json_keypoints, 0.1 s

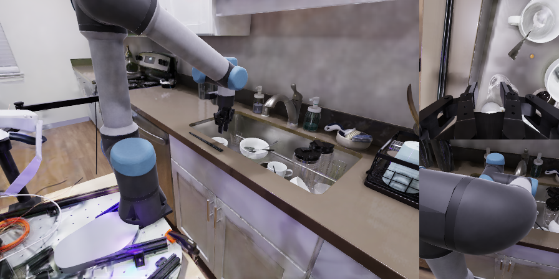R 444 107 52, -7 -3 -100, 97 22 -8, 33. Camera -141 -517 426, 56 70 -45, 78 -63 0
{"arm": {"points": [452.5, 110.4, 171.7, 418.2, 101.5, 54.0, 469.7, 113.0, 50.0]}}

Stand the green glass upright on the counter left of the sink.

{"arm": {"points": [539.1, 77.2, 136.2, 499.7, 58.2, 21.3, 547.1, 80.6, 13.6]}}
